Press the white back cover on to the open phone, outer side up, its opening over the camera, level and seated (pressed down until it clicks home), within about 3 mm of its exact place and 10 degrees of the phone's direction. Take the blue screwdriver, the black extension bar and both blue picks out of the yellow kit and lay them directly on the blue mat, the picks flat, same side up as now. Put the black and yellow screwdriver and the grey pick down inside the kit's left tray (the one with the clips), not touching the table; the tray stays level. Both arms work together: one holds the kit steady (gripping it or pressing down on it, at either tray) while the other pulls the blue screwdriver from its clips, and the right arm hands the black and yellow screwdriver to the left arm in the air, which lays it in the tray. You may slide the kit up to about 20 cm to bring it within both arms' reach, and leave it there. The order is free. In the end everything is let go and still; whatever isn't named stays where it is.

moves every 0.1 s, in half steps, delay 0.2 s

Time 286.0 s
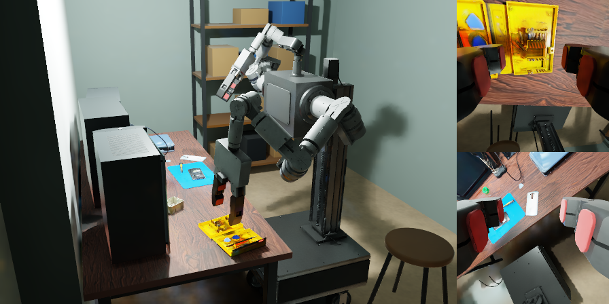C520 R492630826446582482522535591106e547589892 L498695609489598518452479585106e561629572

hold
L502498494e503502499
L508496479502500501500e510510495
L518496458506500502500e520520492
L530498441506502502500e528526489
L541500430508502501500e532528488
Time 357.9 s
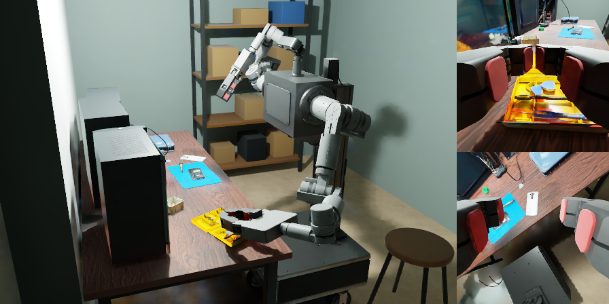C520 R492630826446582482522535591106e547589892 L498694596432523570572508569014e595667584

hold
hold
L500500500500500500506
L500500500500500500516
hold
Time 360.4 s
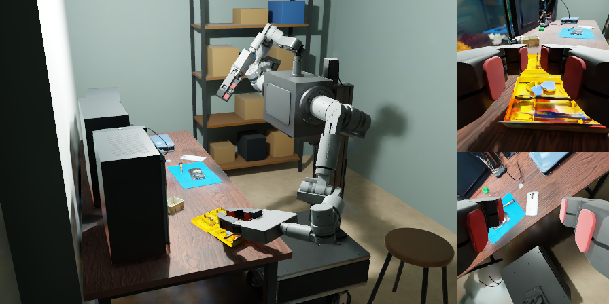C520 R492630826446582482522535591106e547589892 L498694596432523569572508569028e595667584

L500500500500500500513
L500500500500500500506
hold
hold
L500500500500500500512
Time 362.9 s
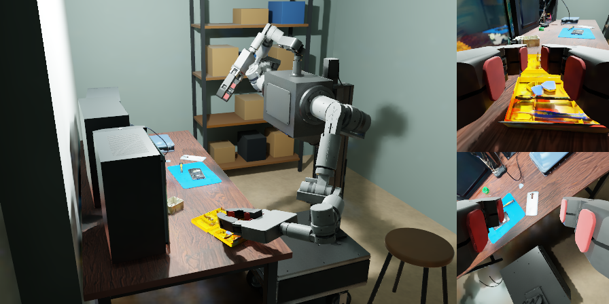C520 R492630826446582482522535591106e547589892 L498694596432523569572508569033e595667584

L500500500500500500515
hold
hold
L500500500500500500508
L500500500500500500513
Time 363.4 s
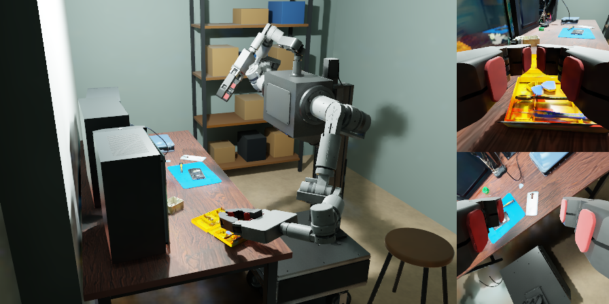C520 R492630826446582482522535591106e547589892 L498694596432523569572508569017e595667584

hold
hold
L500500500500500500507
L500500500500500500515
hold
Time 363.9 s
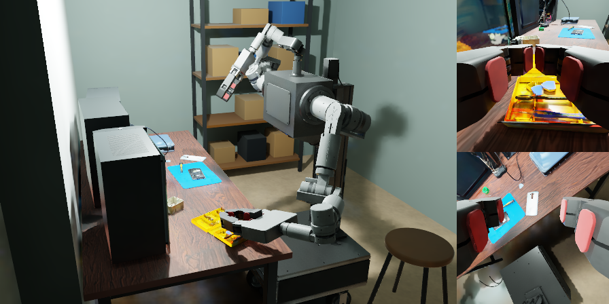C520 R492630826446582482522535591106e547589892 L498694596432523569572508569023e595667584

hold
L500500500500500500509
L500500500500500500510
hold
hold
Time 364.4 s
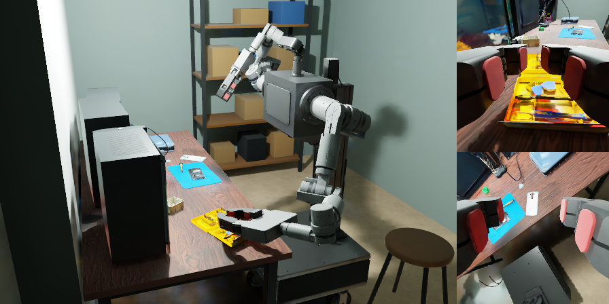C520 R492630826446582482522535591106e547589892 L498694596432523569572508569033e595667584

L500500500500500500509
L500500500500500500511
hold
hold
L500500500500500500512
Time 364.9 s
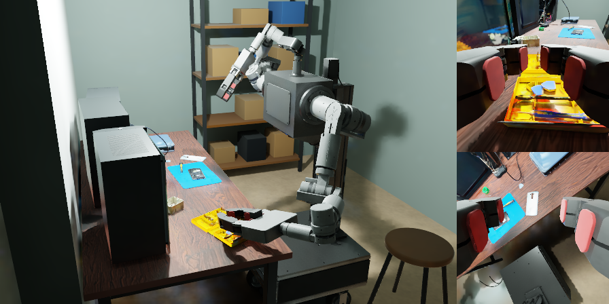C520 R492630826446582482522535591106e547589892 L498694596432523569572508569022e595667584

L500500500500500500511
hold
hold
L500500500500500500515
hold
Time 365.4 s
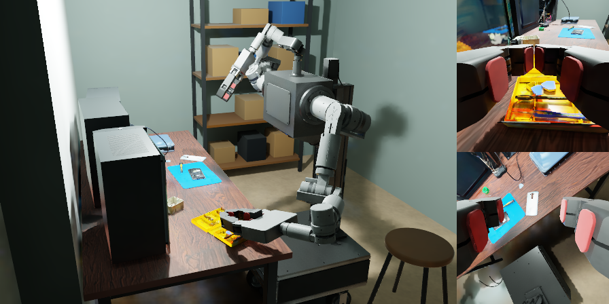C520 R492630826446582482522535591106e547589892 L498694596432523569572508569023e595667584

hold
L500500500500500500506
L500500500500500500514
hold
hold
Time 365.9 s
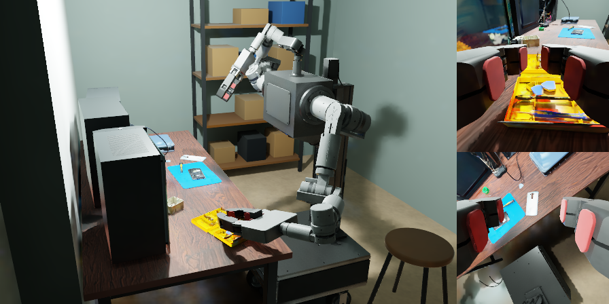C520 R492630826446582482522535591106e547589892 L498694596432523569572508569034e595667584

L500500500500500500505
L500500500500500500514
L500500500500500500505
hold
hold
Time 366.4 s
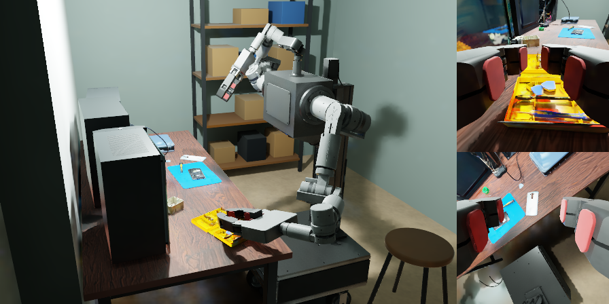C520 R492630826446582482522535591106e547589892 L498694596432523569572508569030e595667584

L500500500500500500514
hold
hold
hold
L500500500500500500512
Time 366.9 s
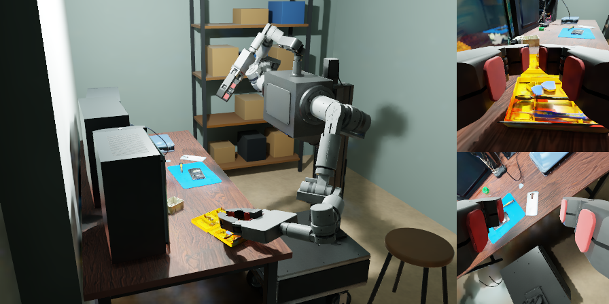C520 R492630826446582482522535591106e547589892 L498694596432523569572508569019e595667584

L500500500500500500506
hold
hold
L500500500500500500512
L500500500500500500509
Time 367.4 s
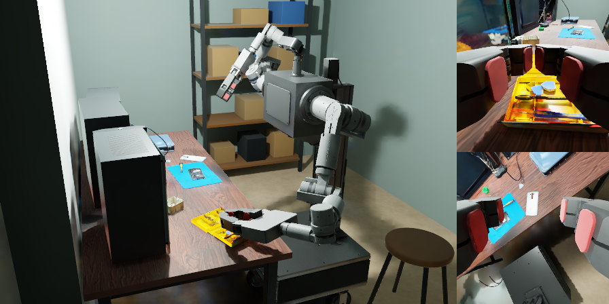C520 R492630826446582482522535591106e547589892 L498694596432523569572508569021e595667584

hold
hold
L500500500500498500514
hold
hold
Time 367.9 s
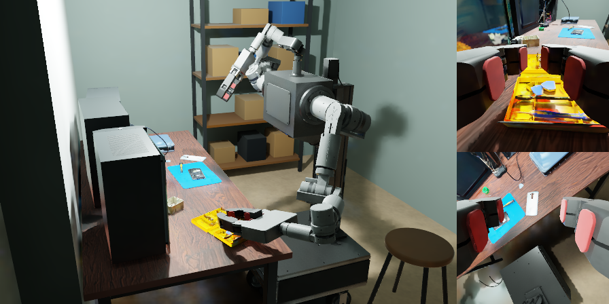C520 R492630826446582482522535591106e547589892 L498694596432523569572508569034e595667584

hold
L500500500500500500512
hold
hold
hold
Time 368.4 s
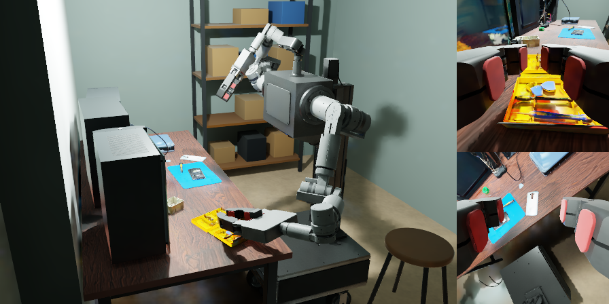C520 R492630826446582482522535591106e547589892 L498694597431522569572508569030e595667585

L500500500500500500514
L500500500500500500505
hold
hold
L500500500500500500513
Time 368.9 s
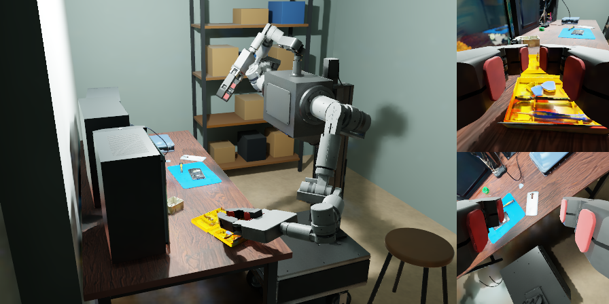C520 R492630826446582482522535591106e547589892 L498694596431523569572508569020e595667585

L500500500500500500505
hold
hold
L500500500500500500513
L500500500500500500509
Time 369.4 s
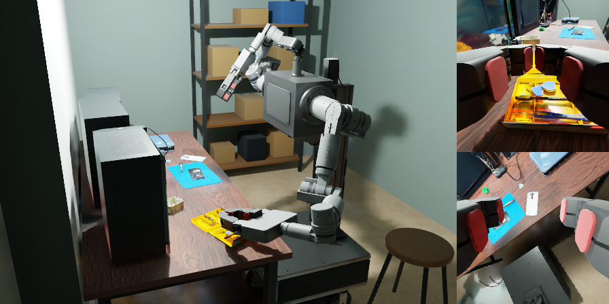C520 R492630826446582482522535591106e547589892 L498694596431522569572508569022e595667585

hold
L500500500500500500505
L500500500500500500514
hold
hold
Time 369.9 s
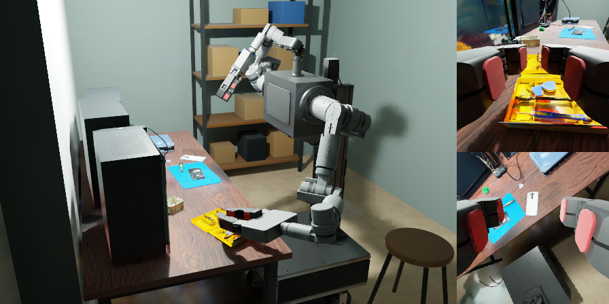C520 R492630826446582482522535591106e547589892 L498694596431522569572508569035e595667585

L500500500500500500509
L500500500500500500511
hold
hold
L500500500500500500513
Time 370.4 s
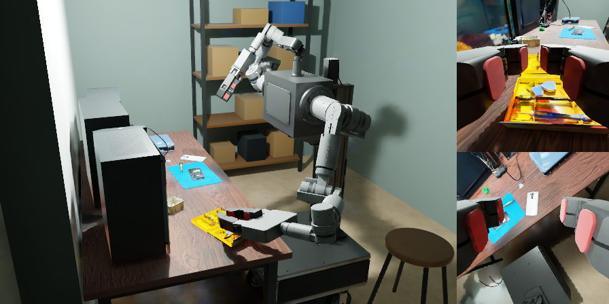C520 R492630826446582482522535591106e547589892 L498694596431522569572508569023e595667585

hold
hold
hold
L500500500500500500514
hold
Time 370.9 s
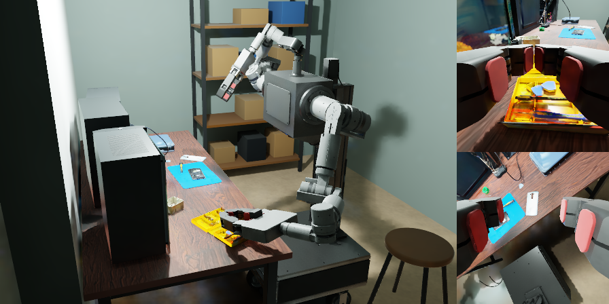C520 R492630826446582482522535591106e547589892 L498694596431522569572508569023e595667585

hold
L501500498500500500509
L500500500500500500508
hold
hold
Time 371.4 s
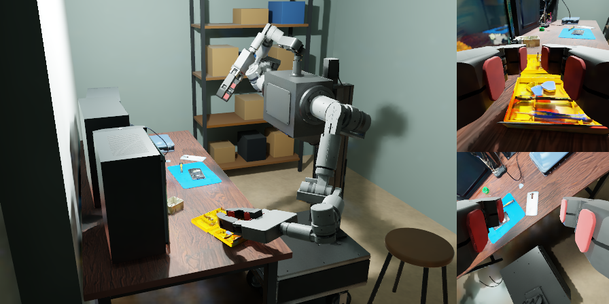C520 R492630826446582482522535591106e547589892 L498694596431522569572508569034e595667585

L500500500500500500514
L501500498500500500507
L500500500
L500500500500500500505
L500500500500500500511
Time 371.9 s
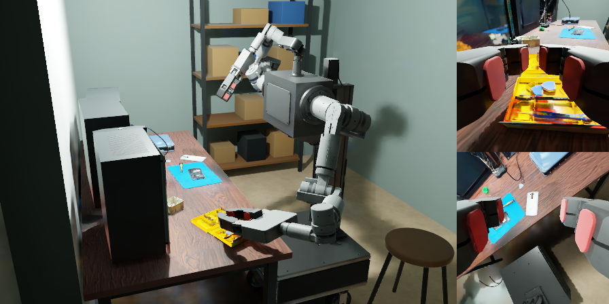C520 R492630826446582482522535591106e547589892 L498694596431522569572507569020e595667585

hold
hold
L500500500500500500507
L500500500500500500516
hold
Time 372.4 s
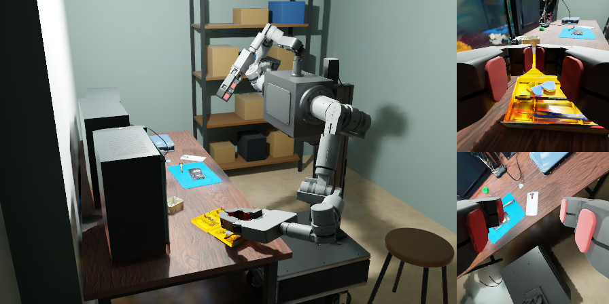C520 R492630826446582482522535591106e547589892 L498694596431522569572508569024e595667585

hold
L500500500499500502513
L500500500500500500505
hold
L500500500500500500505
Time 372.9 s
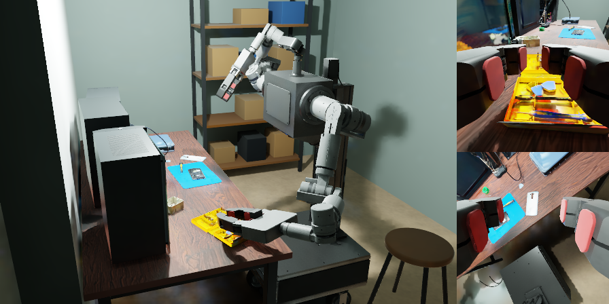C520 R492630826446582482522535591106e547589892 L498694596431522569572508569031e595667585

L500500500500500500515
hold
hold
L500500500500500500506
L500500500500500500519
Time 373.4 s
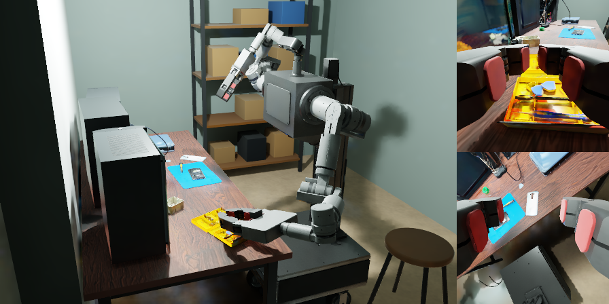C520 R492630826446582482522535591106e547589892 L498694596431522569572508569019e595667585

hold
hold
L500500500500500500513
L500500500500500500506
hold
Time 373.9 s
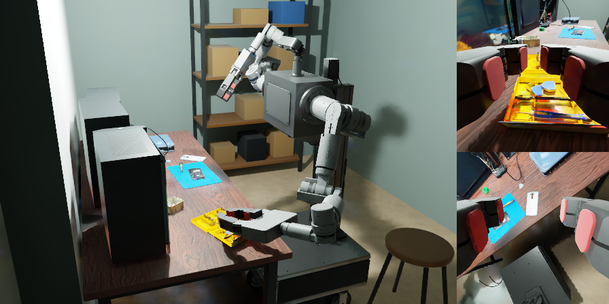C520 R492630826446582482522535591106e547589892 L498694596431522569572508569035e595667585

L500500500500500500506
L500500500500500500517
hold
hold
L500500500500500500514
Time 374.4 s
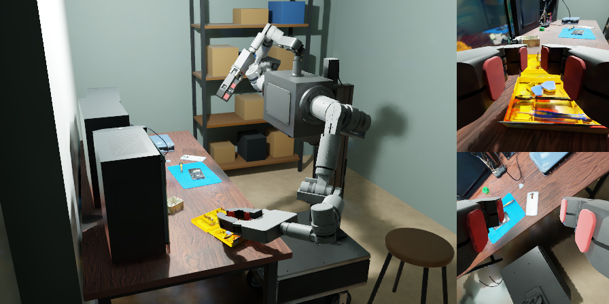C520 R492630826446582482522535591106e547589892 L498694596431522569572508569024e595667585

L500500500500500500506
hold
L500500500500500500506
L500500500500500500512
hold
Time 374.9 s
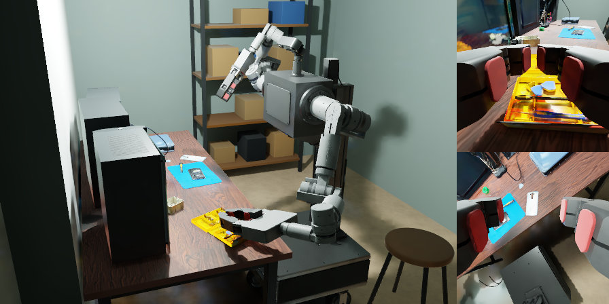C520 R492630826446582482522535591106e547589892 L498694596431522569572508569029e595667585

hold
L500500500500500500513
L500500500500500500506
hold
L500500500500500500508
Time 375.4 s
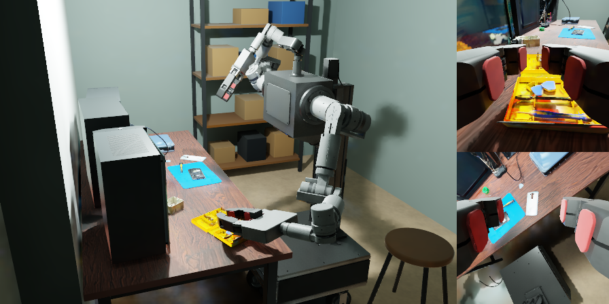C520 R492630826446582482522535591106e547589892 L498694596431523569572508569030e595667585

L500500500500500500515
hold
hold
L500500500500500500515
hold
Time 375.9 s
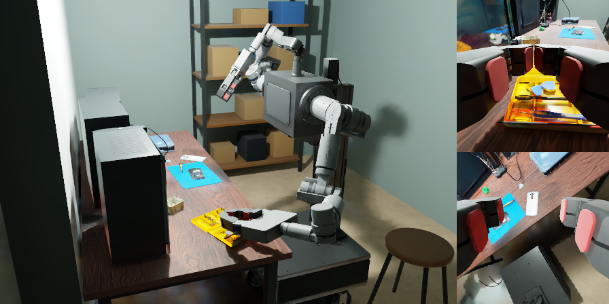C520 R492630826446582482522535591106e547589892 L498694596431523569572508569024e595667585

hold
L500500500500500500510
L500500500500500500511
hold
hold
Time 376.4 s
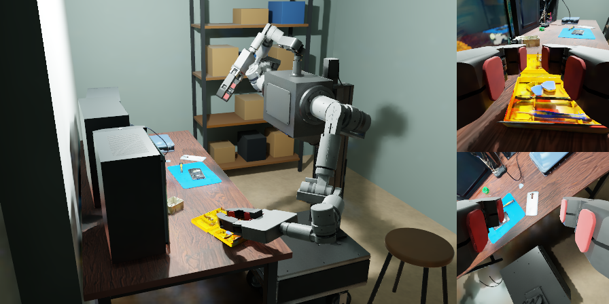C520 R492630826446582482522535591106e547589892 L498694596431523569572508569033e595667585

L500500500500500500515
hold
hold
L500500500500500500509
L500500500500500500509
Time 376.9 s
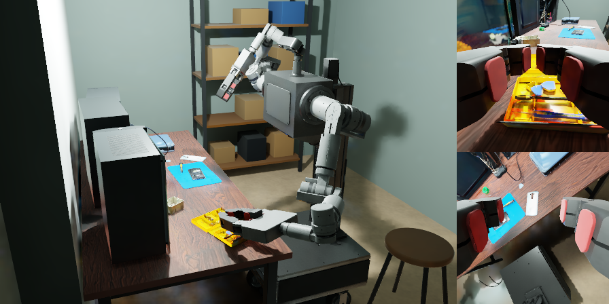C520 R492630826446582482522535591106e547589892 L498694596431523569572508569022e595667585

hold
hold
L500500500500500500514
hold
hold
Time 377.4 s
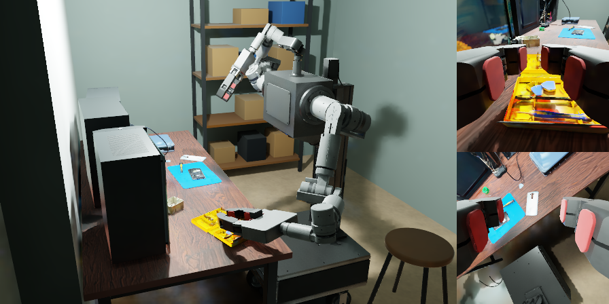C520 R492630826446582482522535591106e547589892 L498694596431523569572508569035e595667585

L500500500500500500505
L500500500500500500514
hold
hold
L500500500500500500515
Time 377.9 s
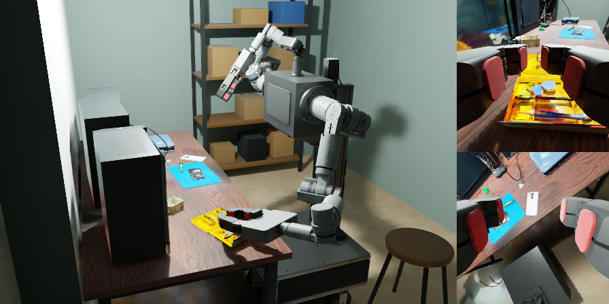C520 R492630826446582482522535591106e547589892 L498694596431523569572508569025e595667585

L500500500500500500505
hold
L500500500500500500509
L500500500500500500509
L500500500
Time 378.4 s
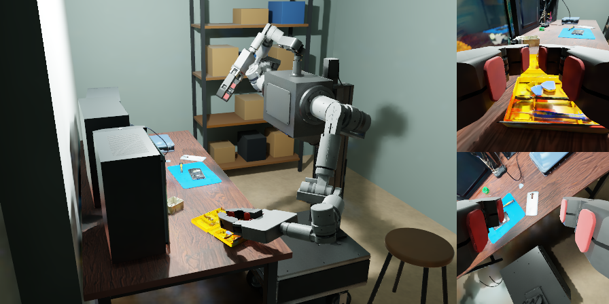C520 R492630826446582482522535591106e547589892 L498694596431523569572507569032e595667585

hold
L500500500500500500515
hold
hold
L500500500500500500514
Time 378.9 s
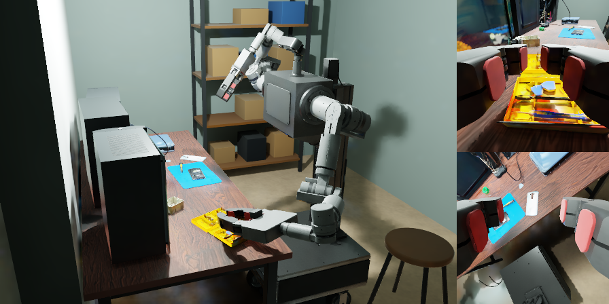C520 R492630826446582482522535591106e547589892 L498694596431523569572507569025e595667585

L500500500500500500506
hold
L500500500500500500507
L500500500500500500514
hold
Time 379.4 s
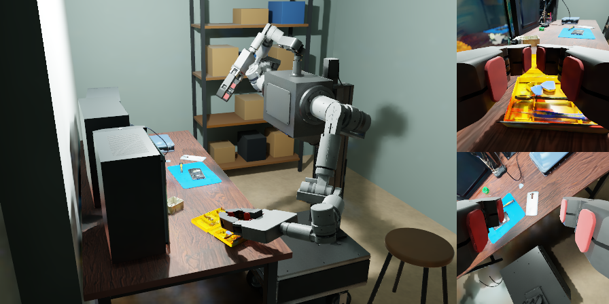C520 R492630826446582482522535591106e547589892 L498694596431523569572507569028e595667585

hold
L500500500500500500514
hold
hold
L500500500500500500513
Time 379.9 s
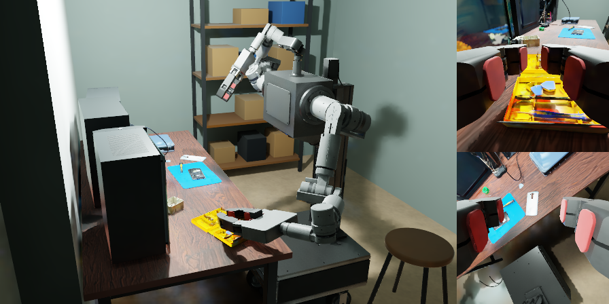C520 R492630826446582482522535591106e547589892 L498694596431523569572507569035e595667585

L500500500500500500507
hold
L500500500500500500507
L498500499500500500514
L500500500
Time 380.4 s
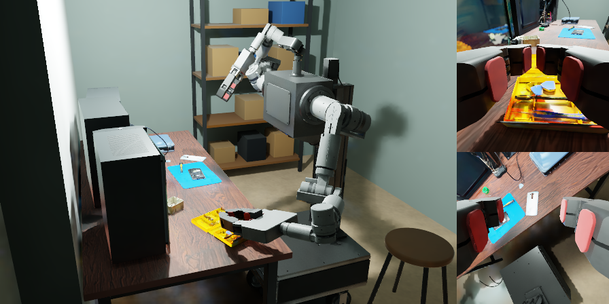C520 R492630826446582482522535591106e547589892 L498694596431523569572507569027e595667585

hold
L500500500500500500515
hold
hold
L500500500500500500513
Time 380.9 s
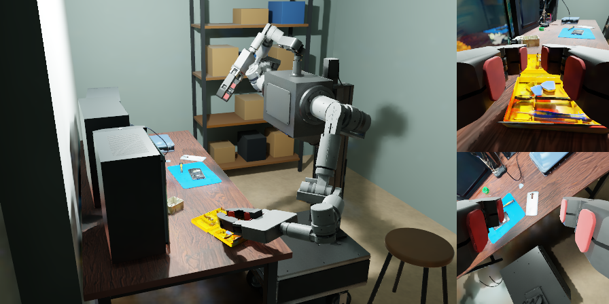C520 R492630826446582482522535591106e547589892 L498694596432523569572507569026e595667585

L500500500500500500507
hold
L500500500500500500507
L500500500500500500516
hold
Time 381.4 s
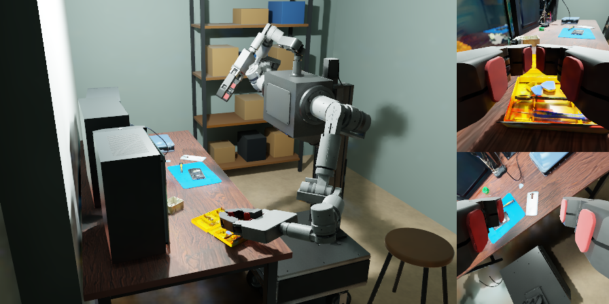C520 R492630826446582482522535591106e547589892 L498694596431523569572507569016e595667585

hold
L501500498500500500523
hold
hold
L500500500500500500514
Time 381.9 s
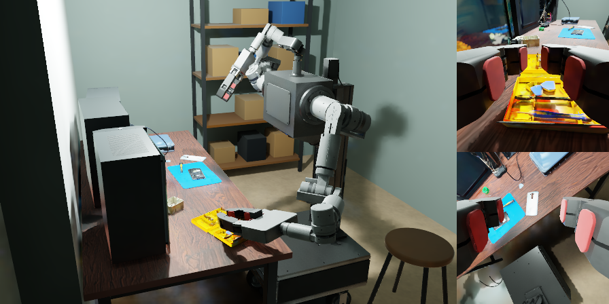C520 R492630826446582482522535591106e547589892 L498694596432523569572507569024e595667585

hold
hold
L500500500500500500510
L500500500500500500510
hold
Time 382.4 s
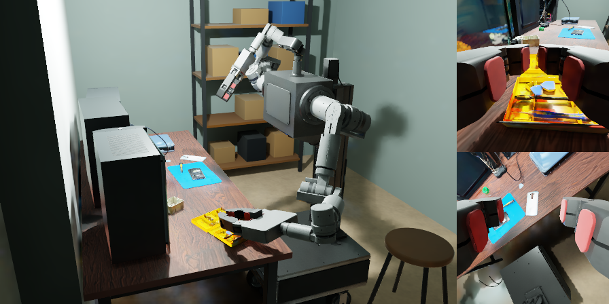C520 R492630826446582482522535591106e547589892 L498694596432523569572507569031e595667585

L498500499500500500506
L500500500500500500516
hold
hold
L500500500500500500514
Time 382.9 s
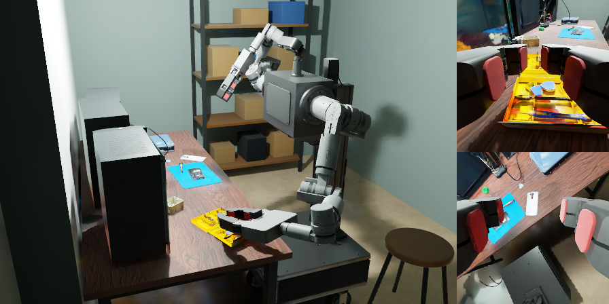C520 R492630826446582482522535591106e547589892 L498694597432523569572507569025e595667585

hold
hold
L500500500500500500510
hold
hold
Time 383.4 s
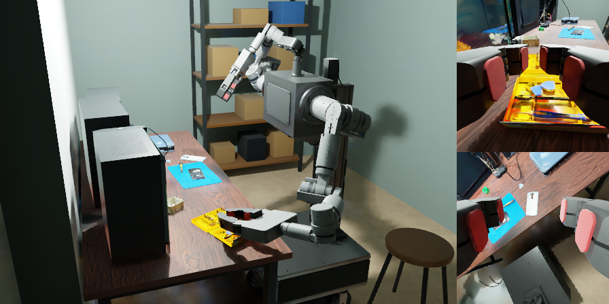C520 R492630826446582482522535591106e547589892 L498694596432523569572507569034e595667585

L500500500500500500506
L500500500500500500514
hold
hold
L500500500500500500514
